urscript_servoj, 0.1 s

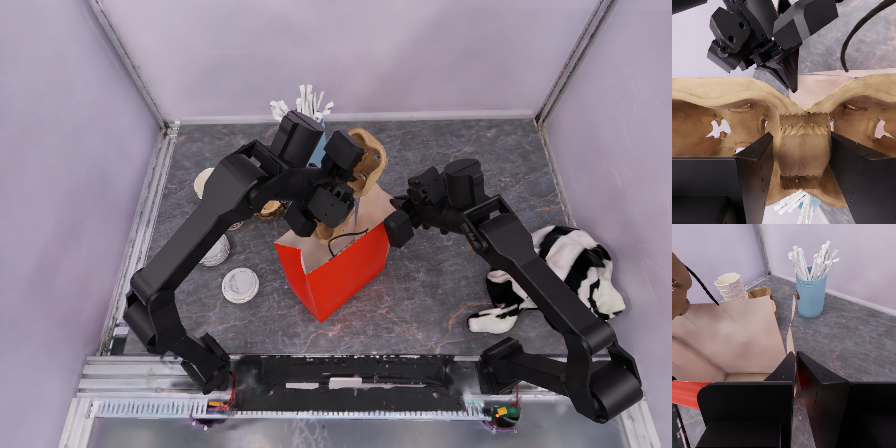R joints 27 68 61 -26 -19 -3, 297 -88 257, 55 66 -52, 70 -70 -15, 1. L joints -44 90 110 -65 9 93, 270 8 350, 40 -60 -70, -46 53 -71, 37. Camera -150 0 971, 49 4 -87, 1 -100 -4
servoj([0.4774, 1.1860, 1.0570, -0.4544, -0.3370, -0.0441]) # right
rq_move(253) # right
servoj([-0.7719, 1.5741, 1.9178, -1.1262, 0.1566, 1.6307]) # left
rq_move(147) # left

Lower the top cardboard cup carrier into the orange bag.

servoj([0.4770, 1.1944, 1.0641, -0.4685, -0.3378, -0.0501]) # right
rq_move(255) # right
servoj([-0.7762, 1.5841, 1.8960, -1.1245, 0.1785, 1.6328]) # left
rq_move(165) # left
